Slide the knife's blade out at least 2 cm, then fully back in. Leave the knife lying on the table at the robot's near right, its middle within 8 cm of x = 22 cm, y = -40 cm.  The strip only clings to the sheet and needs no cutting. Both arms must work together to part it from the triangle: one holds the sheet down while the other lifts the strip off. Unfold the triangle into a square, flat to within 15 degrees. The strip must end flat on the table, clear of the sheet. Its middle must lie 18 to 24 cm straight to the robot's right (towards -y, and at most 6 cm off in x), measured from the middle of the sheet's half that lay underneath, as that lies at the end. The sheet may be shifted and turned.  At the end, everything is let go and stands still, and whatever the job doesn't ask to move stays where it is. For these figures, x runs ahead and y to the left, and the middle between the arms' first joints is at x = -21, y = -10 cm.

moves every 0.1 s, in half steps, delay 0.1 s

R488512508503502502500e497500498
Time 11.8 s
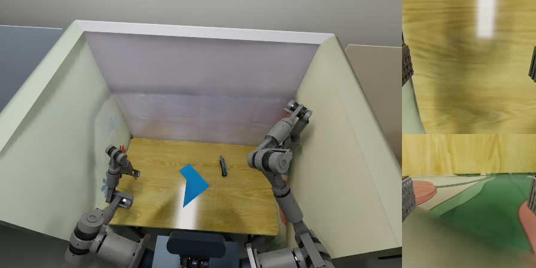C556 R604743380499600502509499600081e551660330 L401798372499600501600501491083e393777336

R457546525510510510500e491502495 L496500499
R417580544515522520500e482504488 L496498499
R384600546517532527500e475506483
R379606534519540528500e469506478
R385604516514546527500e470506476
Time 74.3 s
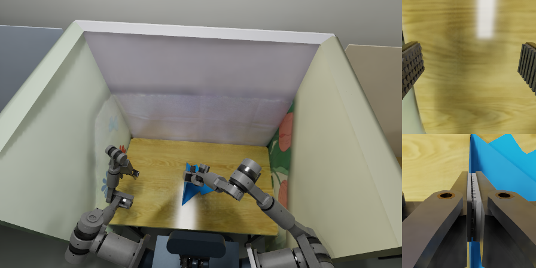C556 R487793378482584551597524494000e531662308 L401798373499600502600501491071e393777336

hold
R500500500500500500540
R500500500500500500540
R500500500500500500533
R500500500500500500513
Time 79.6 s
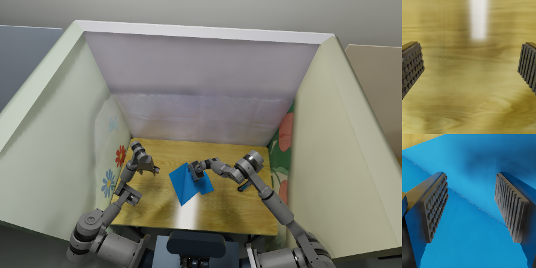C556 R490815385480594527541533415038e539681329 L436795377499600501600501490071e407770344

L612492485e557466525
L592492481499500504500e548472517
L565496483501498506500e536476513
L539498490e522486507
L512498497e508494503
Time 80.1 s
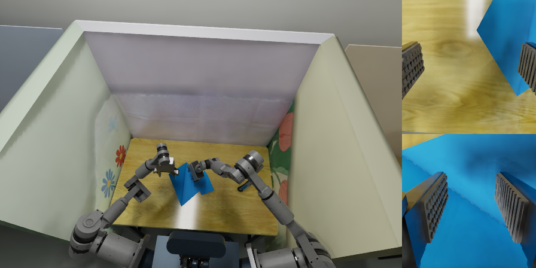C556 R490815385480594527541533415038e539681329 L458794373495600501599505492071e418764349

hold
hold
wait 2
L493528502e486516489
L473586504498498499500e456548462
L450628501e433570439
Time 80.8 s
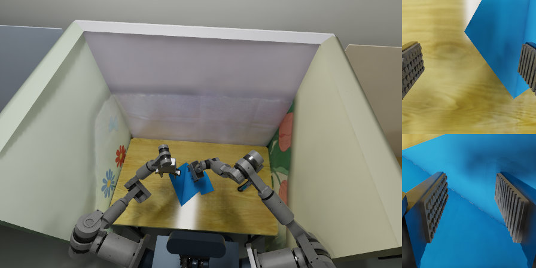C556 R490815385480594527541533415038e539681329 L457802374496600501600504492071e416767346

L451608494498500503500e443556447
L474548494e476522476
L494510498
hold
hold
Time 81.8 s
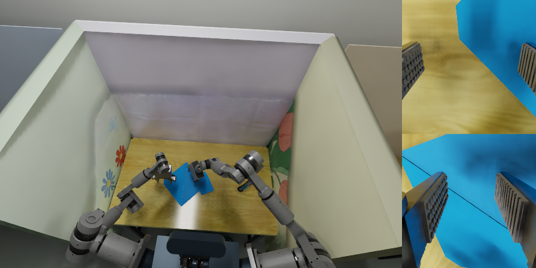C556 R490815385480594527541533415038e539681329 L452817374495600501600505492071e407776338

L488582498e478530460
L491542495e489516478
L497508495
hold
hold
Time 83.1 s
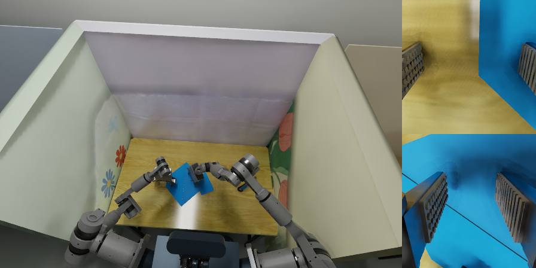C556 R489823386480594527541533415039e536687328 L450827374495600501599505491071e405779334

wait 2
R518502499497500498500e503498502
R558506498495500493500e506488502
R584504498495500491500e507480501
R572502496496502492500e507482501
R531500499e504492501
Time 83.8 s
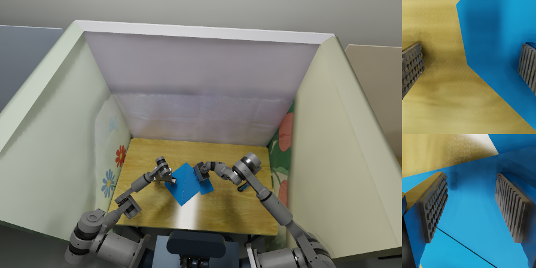C556 R502823386484596525541529414039e537685329 L450827374495600501599505491071e405779334

R506500499
hold
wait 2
R509502502e503500502
R522504505e506500505
R523504506e505500504
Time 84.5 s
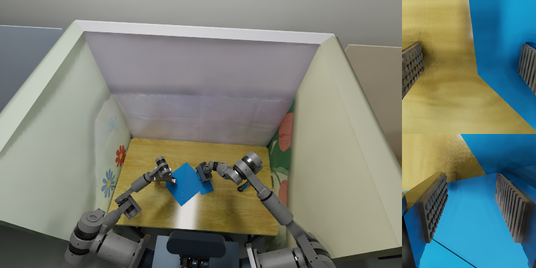C556 R504823386484596524541529414039e538684329 L450827374495600501599505491071e405779334

R513502503e502500501
R504500501
hold
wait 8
R514502501497500498500e505502504
R540504501491500495500e505502507
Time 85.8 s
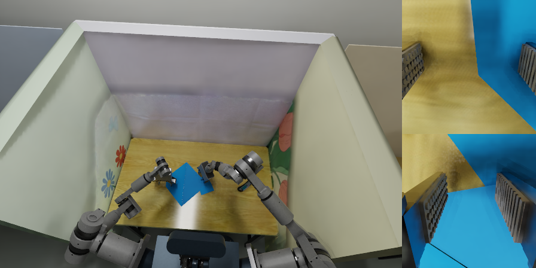C556 R507823387484596523541528413039e538684329 L450827374495600501599505491071e405779334

R544504502492498497500e505502507
R522502502e503502502
R506502499
hold
hold
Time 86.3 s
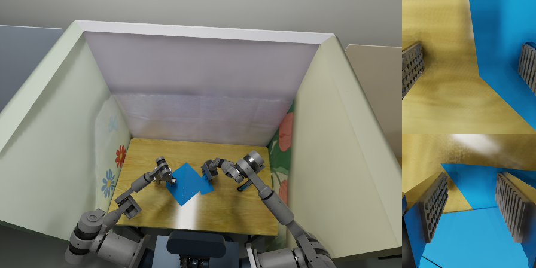C556 R512824387486597520542524412039e539684330 L450827374495600501599505491071e405779334

hold
Re497502498
R501500498500494497500e497502498
R500498500501486496500e498500499
R500498503504478495500e500498500
R500498503507472495500e500496500
R499496502507468495500e500496497
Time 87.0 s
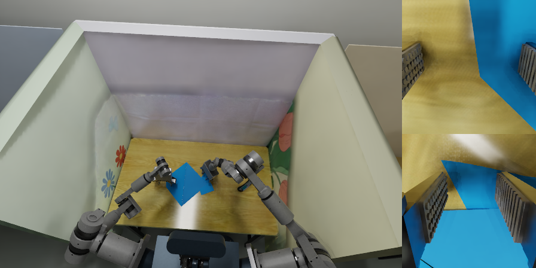C556 R512824387486597520556524421039e539684330 L450827374495600501599505491071e405779334

R499494502506464492500e500496497
R498494503507462491500e501496498
R495494503507458491500e501496498
R495492503507454491500e500496497
R496492505509454492500e500494497
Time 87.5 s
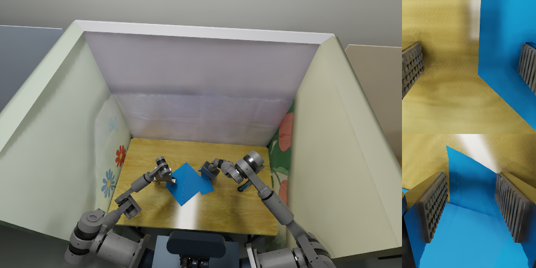C556 R512823387487597521585522452039e539683330 L450827374495600501599505491071e405779334

R496492505510452490500e500494497
R496492505509452489500e500494497
R495492503509454489500e501494498
R495492503509454489500e501494498
R495492503509454489500e500494497
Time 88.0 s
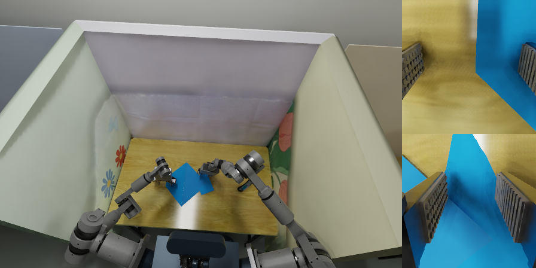C556 R512821388487596524599514497039e539681329 L450827374495600501599505491071e405779334

R496492505509458489500e500494497
R496492502507462491500e500494497
R496494502506464492500e501496498
R496496502506468492500e501496498
R498494503505472494500e500496497
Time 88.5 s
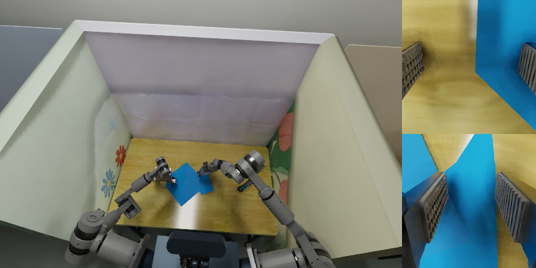C556 R511819389486596526594504535039e539680328 L450827374495600501599505491071e405779334

R499496502504478495500e498496499
R497496500504486495500e500498500
R497498500502492497500e500498500
Re500500500
hold
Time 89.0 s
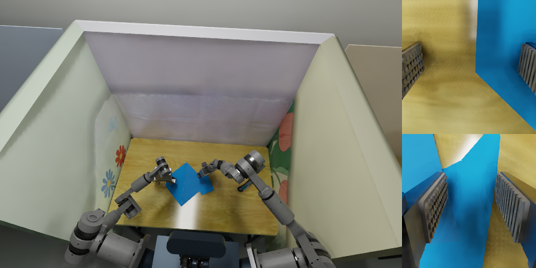C556 R511819388487596526588500547039e539679328 L450827374495600501599505491071e405779334

hold
hold
hold
R500500500500500500483
R500500500500500500483
R500500500500500500488
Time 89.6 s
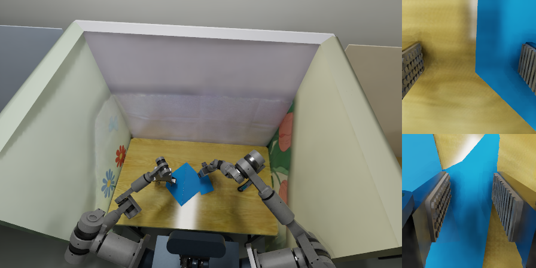C556 R511819388487596526588500547018e538680328 L450827374495600501599505491071e405779334

hold
hold
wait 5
R499512502e496512502
R498536503e487536500
R499542502e484540500
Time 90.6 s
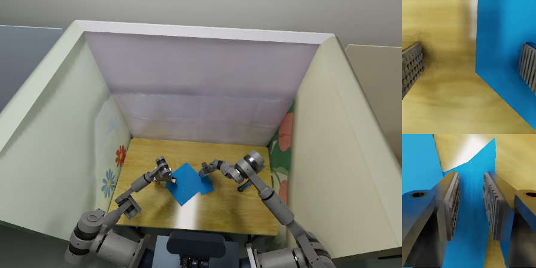C556 R510822389487596526589500546019e538681328 L450827374495600501599505491071e405779334

R500522500e493520499
hold
hold
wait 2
R518502494496504499500e502498501
R547504486491514495500e501494498
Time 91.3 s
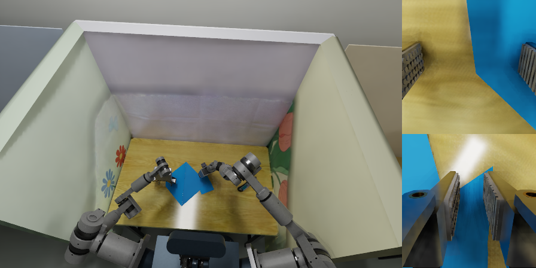C556 R510824390486596526589500545019e537685328 L450827374495600501600505492071e405779334

R550502486491514495500e500492497
R526500493497506498500e498496499
R507500498
hold
hold
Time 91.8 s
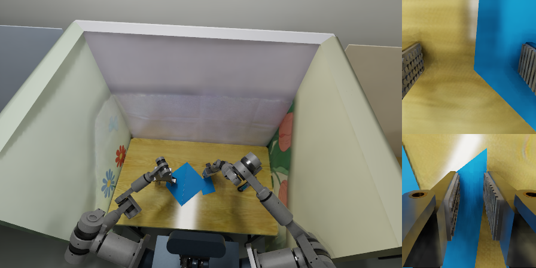C556 R517824389490597524592500539019e537684328 L450827374495600501600505492071e405779333

hold
R523502493496506499500e503498502
R562504480491516498500e506492505
R569502478490518497500e506490502
R566514471490516497500e506498505
R517500498
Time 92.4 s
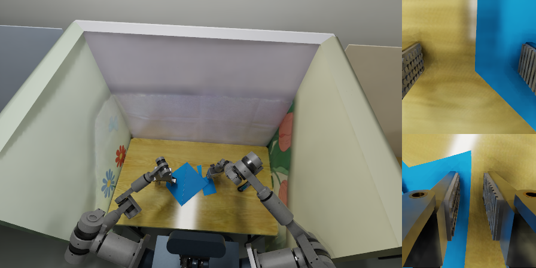C556 R528824386493598519595501530019e537683328 L450827374495600501600505492071e405779333

hold
hold
hold
hold
hold
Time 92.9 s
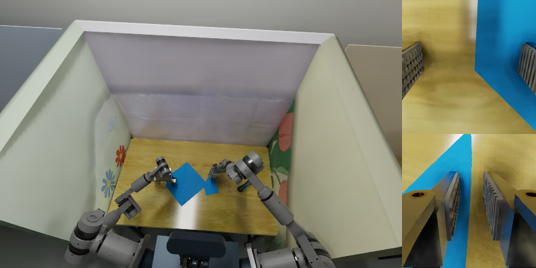C556 R527824386493598520595501530019e538682328 L450827374495600501600505492071e405779333

hold
hold
R490500500e492504494
R465496503501496498500e489504491
R440488508504494501500e490502490
R426484510506494502500e489500488
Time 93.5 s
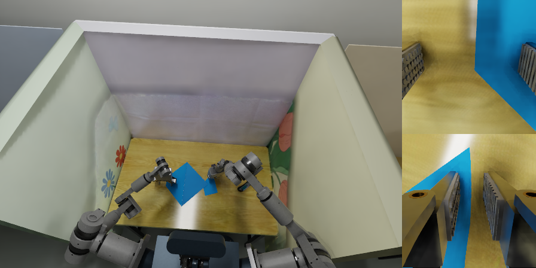C556 R522824385493598520595500531019e536683327 L450827374495600501600505492071e405779333

R434484512506494502500e490500490
R454486509506494502500e495500493
R483494502e497500498
hold
hold
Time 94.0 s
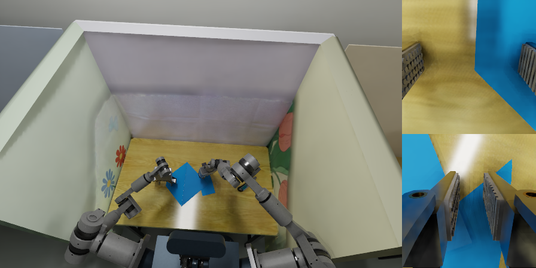C556 R511821387491597523594500535019e535683326 L450827374495600501600505492071e405779333

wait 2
R500510500502500501500e505504507
R500524500508500503500e518506519
R501524498509500502500e521504522
R501512496e511502512
hold
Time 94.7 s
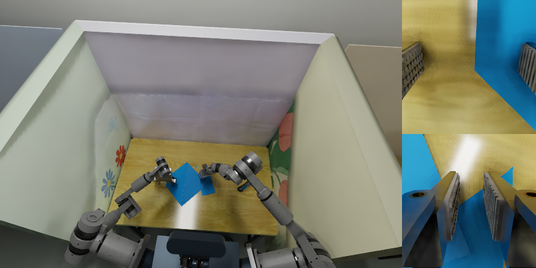C556 R511824388490595529594500535019e538683329 L450827374495600501600505492071e405779333

hold
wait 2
R515502494497504500500e505496504
R551502484493510499500e509488505
R576502479491514498500e510484503
R564502484494514498500e508488503
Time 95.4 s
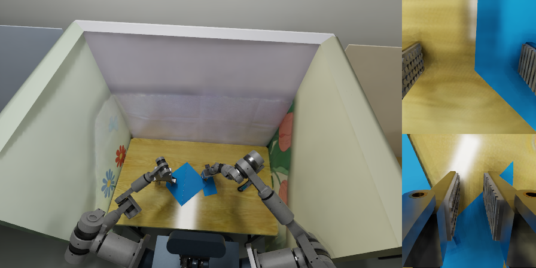C556 R520824386491596526596501529019e539682329 L450827374495600501600505492071e405779333

R526500493497506498500e502496501
R507502495
hold
hold
hold
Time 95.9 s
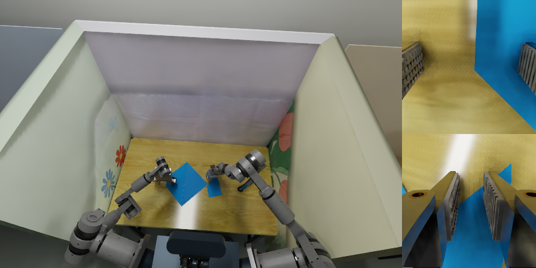C556 R524824385493597525596500526019e540680330 L450827374495600501600505492071e405779333

R524502496497504500500e508496506
R566502488491512498500e516492512
R571502485490514497500e516492512
R532500495496508499500e508496506
R507502498
hold
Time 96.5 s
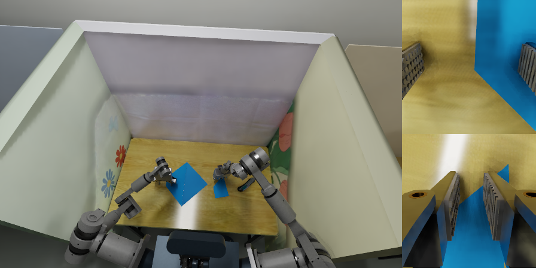C556 R534824384496598520598500519019e543679332 L450827374495600501600505492071e405779333

hold
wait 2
R525502494496504499500e506500505
R568502488491512498500e516498512
R574502487491514498500e517498514
R537502492496506499500e508500506
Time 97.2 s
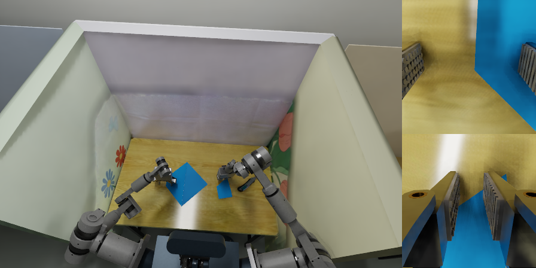C556 R545824382498599516599500513019e544678333 L450827374495600501600505492071e405779333

R510502497
hold
hold
hold
R505502497497502500500e498502499
R515502494497506500500e502500501
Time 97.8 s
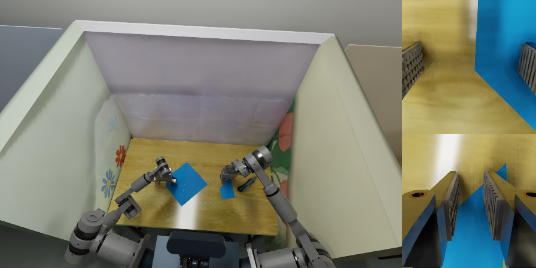C556 R546824382497599515599501512019e545678334 L450827374495600501600505492071e405779333

R519502495500508500500e503498502
R509502495e502498501
R502502497
R502502497
hold
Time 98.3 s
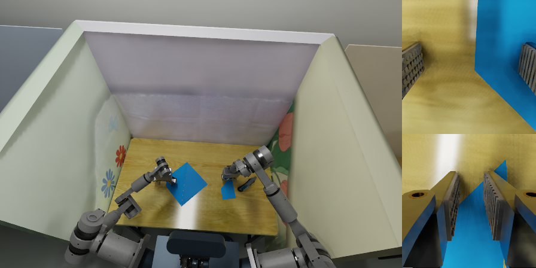C556 R548824382498599515600501509019e545678333 L450827374495600501600505492071e405779333

hold
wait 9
R500482497e487490487
R501446498e472468465
R502438501e472464462
R499466504e486482479
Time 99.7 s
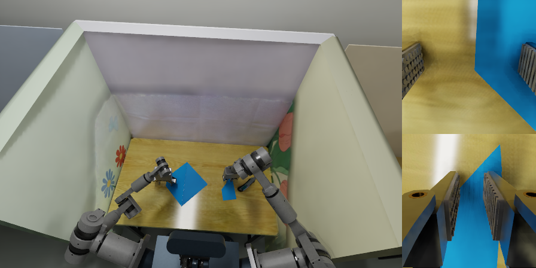C556 R549817380498599514600500509019e542675330 L450827374495600501600505492071e405779334

R500492503
hold
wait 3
L500490500e501496506
L500468500e503488515
L499464502e502488517
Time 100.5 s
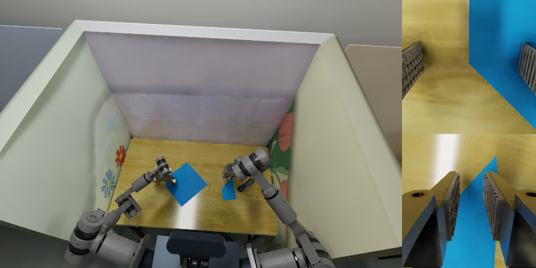C556 R549816381498599515600500509019e541673328 L450825373494600499599506491071e405779334

L502482504e501494508
L500496503
hold
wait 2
L488492503e496502499
L455468515501502498500e487500500
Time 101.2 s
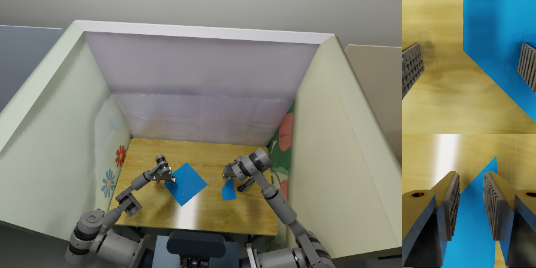C556 R549816381498599515600500509019e541673328 L449822374494600500599506491071e404777336

L413442523e475500503
L377426522502500497500e468498502
L358422512e463500501
L356430495501498496500e463498501
L368442479501498493500e467500499
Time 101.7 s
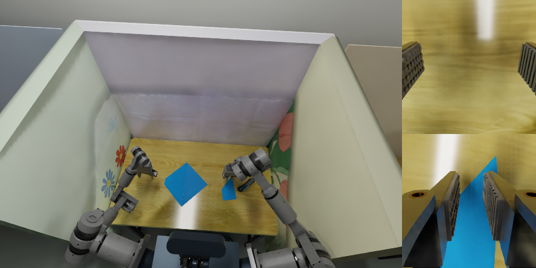C556 R549816381498599515600500509019e541673328 L416803377496600501599504489071e398777337

L396458473499496494500e473500499
L439478480e484500500
L478492493e494500498
hold
hold
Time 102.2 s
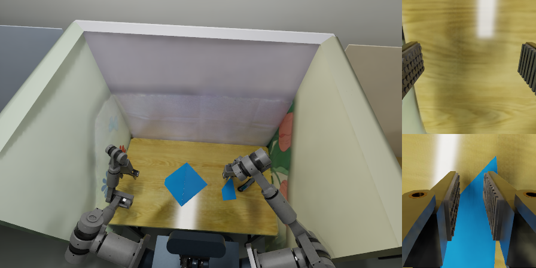C556 R549816381498599515600500509019e541673328 L401798373499600501600502491071e393777337

hold
hold
R500500500500500500540 L500500500501500498510
R500500500500500500540 L500500500501500498510
R500500500500500500540 L500500500500500500508
R500500500500500500531
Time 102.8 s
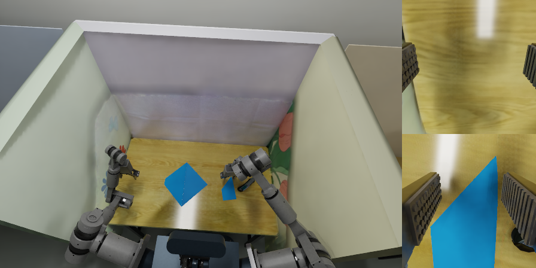C556 R549816381498599515600500509060e541673328 L401797373499600501600501491079e393777337

R500500500500500500520
R500500500500500500511
hold
hold
hold
